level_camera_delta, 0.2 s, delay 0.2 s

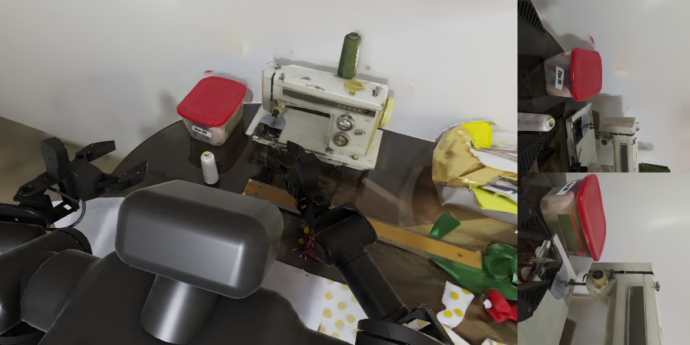R 63 702 669, -35 13 93, 94 -1 35, 51. L -305 605 564, 51 26 82, 84 2 -54, 108. Camera 822, 0 77 64, 100 0 0

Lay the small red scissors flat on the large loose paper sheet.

R403505426495466497486
